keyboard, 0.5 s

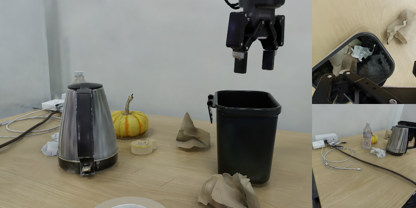R 183 72 602, -1 100 -1, -75 -1 -66, 88. Camera 304, 0 22 98, 100 0 0

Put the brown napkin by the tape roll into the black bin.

> a24 f95 s57 e24
